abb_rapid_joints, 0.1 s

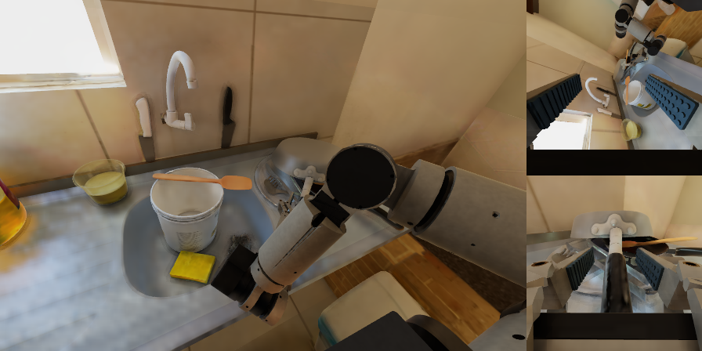R joints 11 122 116 74 -110 102 157, 498 -326 55, 74 -66 -13, -67 -74 1, 55. L joints -114 52 116 -116 -36 -75 -6, 406 273 381, 20 -95 -24, -48 12 -87, 76. Base. Head -24 39. Camera 160 -19 484, 69 -35 -63, -39 -92 8
T_ROB_R: MoveAbsJ [11.3,122.2,115.6,73.5,-110.4,101.8,156.5], vmax, fine, tool0;
T_ROB_R: g_MoveTo 55.2;
T_ROB_L: MoveAbsJ [-114.4,51.6,115.9,-116.5,-36.4,-75.4,-5.8], vmax, fine, tool0;
T_ROB_L: g_MoveTo 75.6;
Set_base [0.0,0.0,0.0];
Set_head [-24.0,39.0];

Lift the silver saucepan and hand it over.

T_ROB_R: MoveAbsJ [7.8,121.3,115.4,72.3,-113.1,103.2,157.1], vmax, fine, tool0;
Set_head [-24.0,38.9];
